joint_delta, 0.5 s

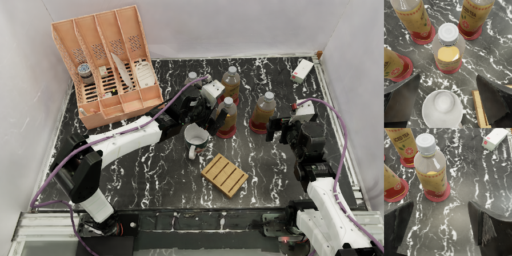R joints 3 43 22 4 -3 0, 298 -280 162, 95 9 -29, 10 -99 1, 91. L joints -46 95 68 -2 5 2, 329 -49 178, 56 -68 -48, -77 -64 0, 91. Camera -178 -3 938, 51 3 -86, 0 -100 -3

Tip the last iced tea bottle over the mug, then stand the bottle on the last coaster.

L500500496500501502501
